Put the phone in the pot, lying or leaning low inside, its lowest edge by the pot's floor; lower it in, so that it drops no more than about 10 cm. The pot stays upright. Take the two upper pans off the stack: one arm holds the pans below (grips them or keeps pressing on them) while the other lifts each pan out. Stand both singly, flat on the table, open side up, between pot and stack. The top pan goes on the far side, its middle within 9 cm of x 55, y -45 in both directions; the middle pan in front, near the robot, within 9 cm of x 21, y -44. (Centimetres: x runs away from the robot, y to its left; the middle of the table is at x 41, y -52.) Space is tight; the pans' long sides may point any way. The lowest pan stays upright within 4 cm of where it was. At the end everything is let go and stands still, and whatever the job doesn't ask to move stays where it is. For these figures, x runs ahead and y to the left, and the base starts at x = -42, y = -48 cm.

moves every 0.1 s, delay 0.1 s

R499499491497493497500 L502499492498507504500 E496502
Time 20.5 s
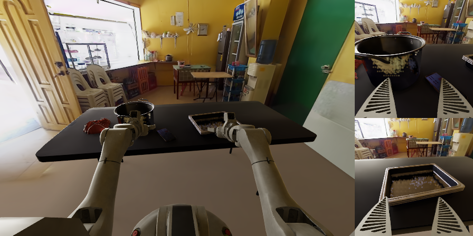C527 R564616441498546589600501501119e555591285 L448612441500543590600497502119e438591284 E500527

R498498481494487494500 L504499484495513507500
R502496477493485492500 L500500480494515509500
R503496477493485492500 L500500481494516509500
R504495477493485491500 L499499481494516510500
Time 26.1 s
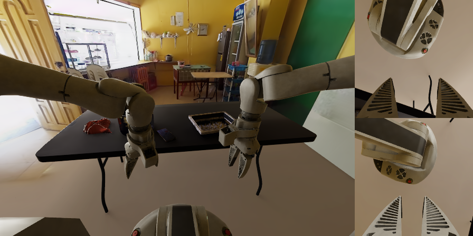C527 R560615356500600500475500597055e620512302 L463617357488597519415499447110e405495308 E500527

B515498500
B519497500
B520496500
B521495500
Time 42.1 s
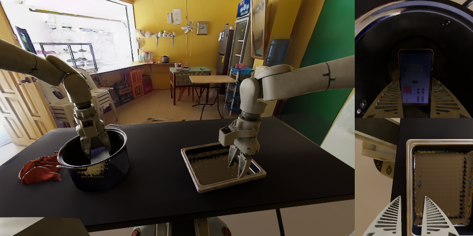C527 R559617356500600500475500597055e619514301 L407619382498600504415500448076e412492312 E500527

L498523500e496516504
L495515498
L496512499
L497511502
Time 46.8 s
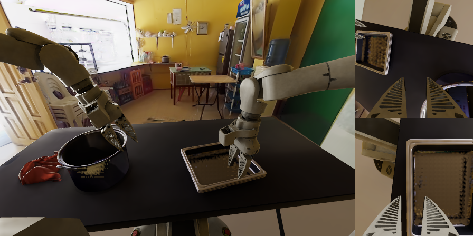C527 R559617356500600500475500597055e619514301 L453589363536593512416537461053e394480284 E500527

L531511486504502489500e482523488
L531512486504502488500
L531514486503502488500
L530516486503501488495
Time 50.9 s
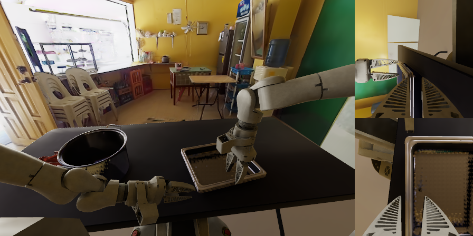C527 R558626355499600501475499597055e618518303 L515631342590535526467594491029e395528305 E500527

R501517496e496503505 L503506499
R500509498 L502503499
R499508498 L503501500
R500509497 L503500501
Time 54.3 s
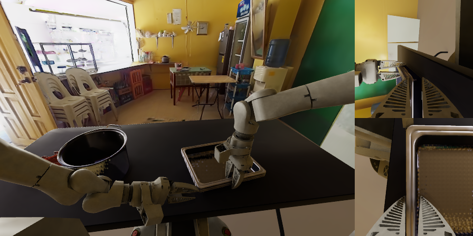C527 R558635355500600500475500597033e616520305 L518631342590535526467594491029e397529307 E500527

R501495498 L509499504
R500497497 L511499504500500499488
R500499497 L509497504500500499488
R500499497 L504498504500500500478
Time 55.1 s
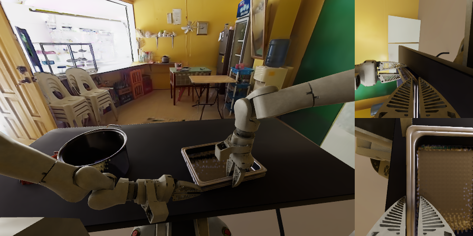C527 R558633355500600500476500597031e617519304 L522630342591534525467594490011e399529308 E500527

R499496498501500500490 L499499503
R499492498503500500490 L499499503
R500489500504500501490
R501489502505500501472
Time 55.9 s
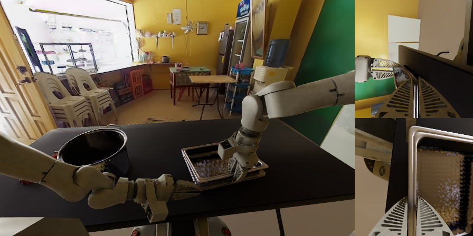C527 R557626354498599511476489596021e622518297 L522630343590534525467594491011e399529308 E500527

R500487505510500502481
R500485508511500503481
R501485509511500502481
R500487509509500502490
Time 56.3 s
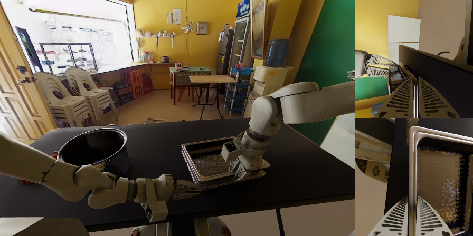C527 R557622353494598521476478595020e626519289 L522629343591534525467594491011e399529308 E500527

R500488509508500502490
R500492508506500501490
R500492508506500501490
R501491508506500501490
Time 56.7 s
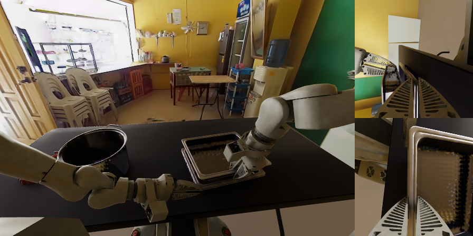C527 R557619354492596528477471593020e629521284 L522629343591534525467594491011e399529308 E500527

R501490508507500501490e503498490
R500490509507500501490e503497491
R499489511506500500490
R500493509503500500490
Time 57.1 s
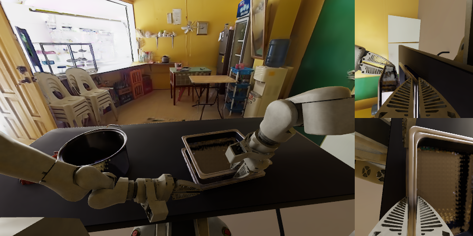C527 R557618354491594534477465591020e630521280 L522629343591534525467594491011e399529308 E500527

R500496507
R500496507
R500496507
R500496507
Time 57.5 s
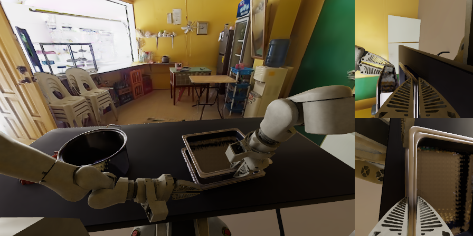C527 R557617354491594534477465591020e630521280 L522629343591534525467594491011e399529308 E500527

R500497506
R500498504
R500499503
R500499502
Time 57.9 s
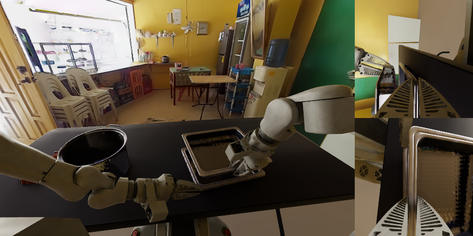C527 R557616355491593535477464590020e630521280 L522629343591534525467594491011e399529308 E500527

hold
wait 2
L500500500499500500519
L500500500499500500519
L500501500500499500516
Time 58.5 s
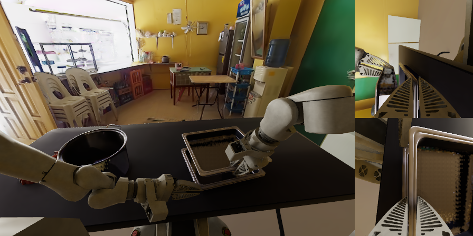C527 R557616356491593535477464590020e630521280 L522629343591534525467594491019e399529308 E500527

hold
hold
hold
hold
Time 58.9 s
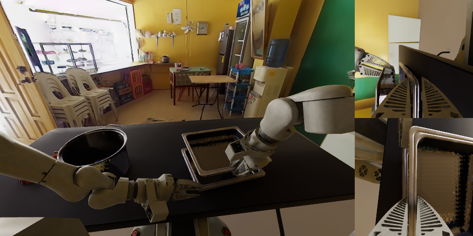C527 R557616356491593535477464590020e630520280 L522629343591534525467594491028e399529308 E500527

R498500502 L495501499
R497500503 L491501499
R494502505 L489500499
R491503507 L490499498
R488503513499499499490 L489500499
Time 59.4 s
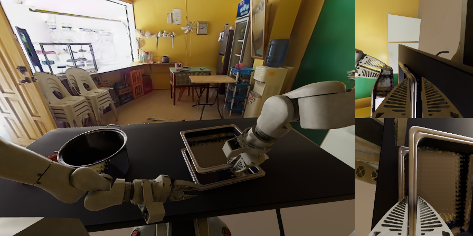C527 R555615359490593536477462590020e629519284 L519630343590534526467594490028e397528307 E500527

R485505514 L489500499
R480504518 L489500499
R478504519 L489499499
R479505521499499499490 L493499499
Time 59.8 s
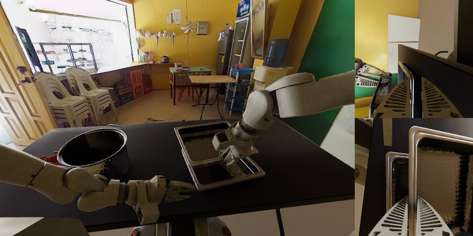C527 R547614367490593537476462589020e623516295 L514630342590534526467594490028e395528305 E500527

R479505521 L498499500
R477505520498498500490
R476504521
R476505520
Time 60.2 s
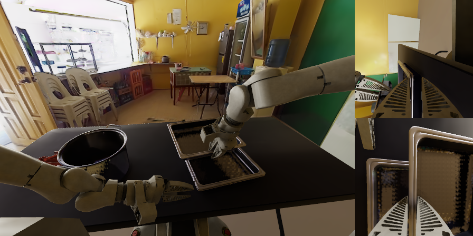C527 R538613377490593537474462589020e614515306 L513630342590534526467594490028e395527304 E500527

R476505521499499499490
R476506520498498499490
R475506520
R475506521
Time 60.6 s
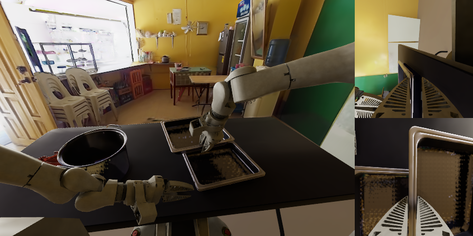C527 R529613388490593536473463589020e605515315 L513630342590534526467594491028e395527304 E500527

R475507520498498500490
R475508520
R475508523
R475508523499499499490
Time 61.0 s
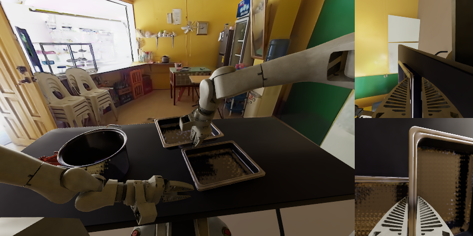C527 R519614397489593535471464589020e594517322 L513630342590534526467594491028e395527304 E500527

R475509521498498499490
R475508521
R476508521
R477509519499498500490
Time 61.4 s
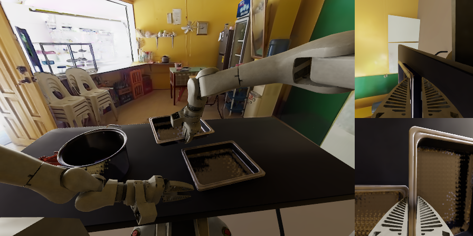C527 R511616406489594534470465589020e583520326 L513630342590534526467594491028e395527304 E500527

R477509518
R479510516
R480512515498499500490
R484517511
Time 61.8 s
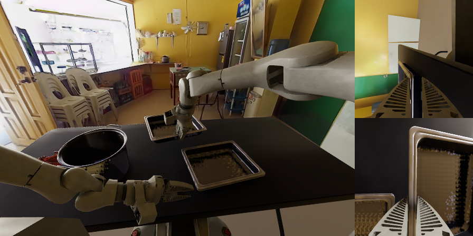C527 R502618416488594533468465588020e570525329 L513630342590534526467594491028e395527304 E500527

R485520510498499499490
R490528504
R494531500498499499490
R499524497
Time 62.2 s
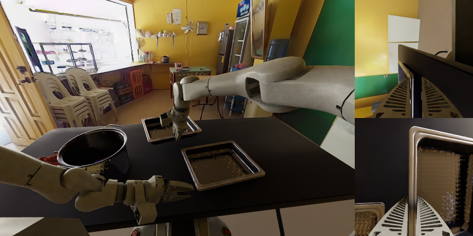C527 R497625420489594531467467588020e560532328 L513630342590534526467594491028e395527304 E500527

R500520496498500499490
R501519497e491517496
R501520496
R500518495497501500490
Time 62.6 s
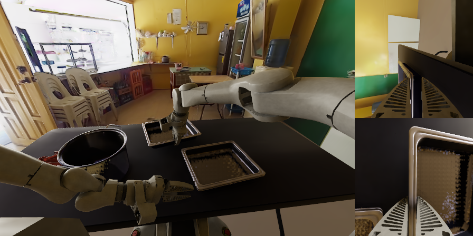C527 R497632420490595530467468589020e556537327 L513630342590534526467594491028e395527304 E500527

R501513497
R499511497
R499511496
R500510498
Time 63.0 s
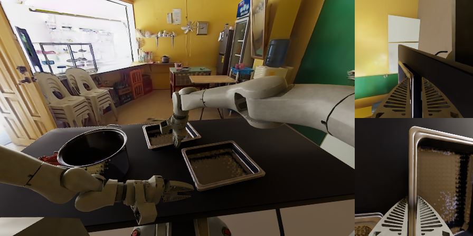C527 R497636420490595529467470589020e554541326 L513630342590534526467594491028e395527304 E500527

R500510498
R500510498
R501507498500499500531
R501505498500500500531
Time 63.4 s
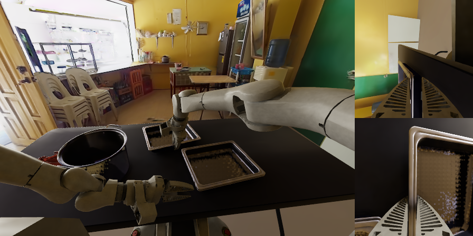C527 R496638420489595529467469589021e553542326 L513630342590534526467594491028e395527304 E500527

R502504498499500500527
R502504498499500499506
R501504497
R501505495
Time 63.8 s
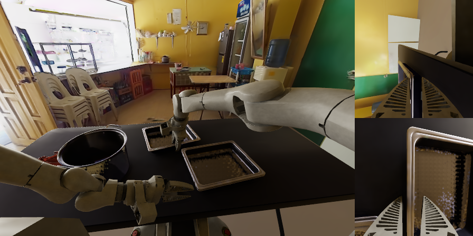C527 R496638420489595529467469589049e553543326 L513630342590534526467594491028e395527304 E500527

R502504497
R502502499
R502501499
hold
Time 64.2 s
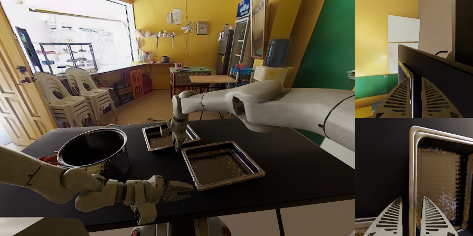C527 R497639420490595529467470589049e553543326 L513630342590534526467594491028e395527304 E500527

hold
hold
hold
R502478497
R503456493
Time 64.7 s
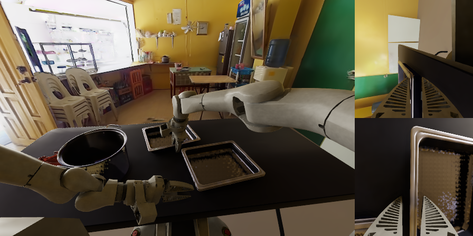C527 R497638419490595528466470589049e554541326 L513630342590534526467594491028e395527304 E500527

R508452492
R511459489500501500500
R518476483498501500500
R521487480498501500500
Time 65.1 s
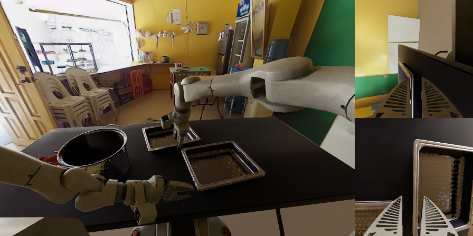C527 R500624413491596527467472590049e565531329 L513630342590534526467594491028e395527304 E500527

R524495478497502499500
R525497478497502499500
R525498477497501499500
R525498477497501499500
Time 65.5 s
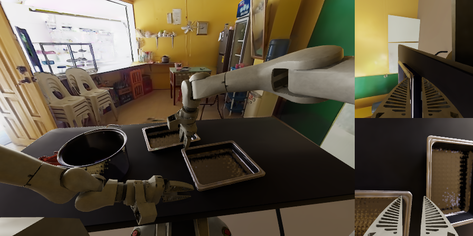C527 R508623405492597523468475591049e574526328 L513630342590534526467594491028e395527304 E500527

R525497477497502499500e527497493
R524497477497502499500e526498492
R524499476497501499500
R524499476497501499500
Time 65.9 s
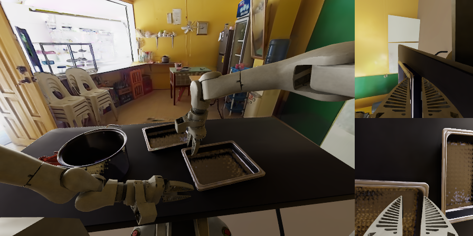C527 R519623394494598518469481593049e586524325 L513630342590534526467594491028e395527304 E500527

R525498477497501499500
R524497476497501499500
R524497476497502499500
R524498476497502500500
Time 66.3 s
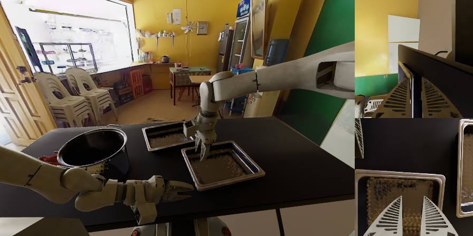C527 R527623385496599514470485594049e594522322 L513630342590534526467594491028e395527304 E500527

R524498476497501500505
R525498476497501499505
R524498476497502499500
R523498477497502499500
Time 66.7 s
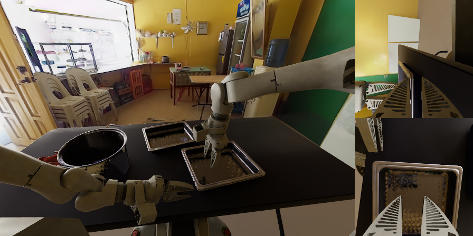C527 R538623374497600509472491596053e604520316 L513630342590534526467594491028e395527304 E500527

R523497476497501499500
R524497476497501499500
R522497480
R519497484499501499500
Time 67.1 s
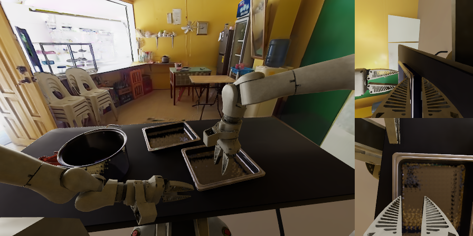C527 R548623363499600504474496596053e611518311 L513630342590534526467594491028e395527304 E500527

R515497487498501499500e510492489
R508498495
R504496497
R505498494
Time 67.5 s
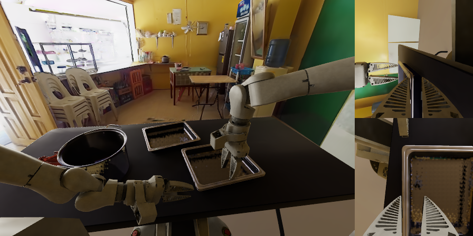C527 R554623359500600501475499597053e614517307 L513630342590534526467594491028e395527304 E500527

R506498493500500500500
R505498496
R505498497e502491497
R505499497499500500500e502491497
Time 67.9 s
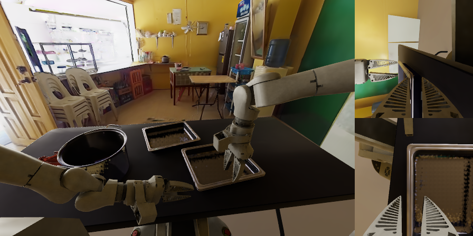C527 R556623355500600500476500597053e617516304 L513630342590534526467594491028e395527304 E500527

R502496499
R503497498
R502498498
hold
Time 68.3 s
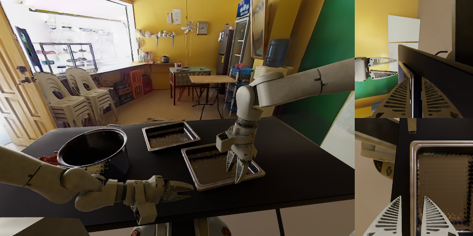C527 R558623354500600499476501597053e617514303 L513630342590534526467594491028e395527304 E500527

hold
hold
hold
hold
hold
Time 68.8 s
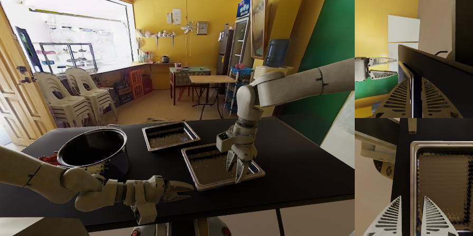C527 R558622354500600500476500597053e618515303 L513630342590534526467594491028e395528304 E500527

hold
R501511501 L502505501
R501521502 L505509503
R501518501 L504507503
R501516501 L503507503
R502517502 L503507505
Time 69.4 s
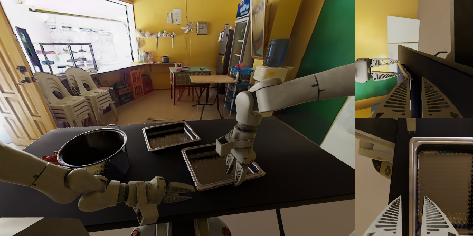C527 R558628355500600500475500597053e617517304 L515632342591534525467594491028e397529306 E500527

R502518501 L503507504
R501513501 L502505503
R500511500 L502502503
R500510500 L503501504
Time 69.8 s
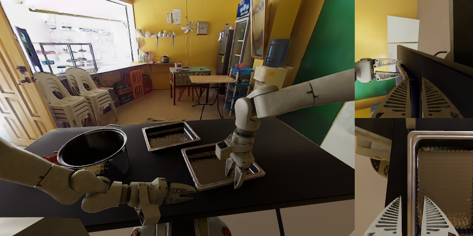C527 R558633355500600500475500597053e617519304 L516634343591534525467594491028e398531308 E500527

R500509500 L503501504
R500506500 L501501503
R500506500 L501501503
R501507500 L502501503
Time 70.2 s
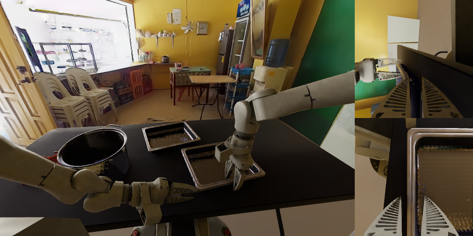C527 R558635355500600500475500597053e617520305 L517634343591534525467594491028e399531308 E500527

R501508500 L502502503
R500507500 L502502503
R500505501500501500460 L501501503
R500503501500501500460 L499501503
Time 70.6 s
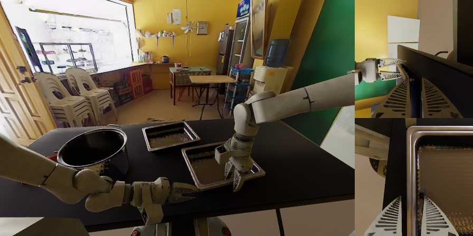C527 R558637355500600500475500597044e616521305 L518634344591534525467594491028e400531309 E500527

R500502500500501500466 L499501503
R500501499499501500468 L499501503
R501501499499501499468 L499501503
R501502499499500499468
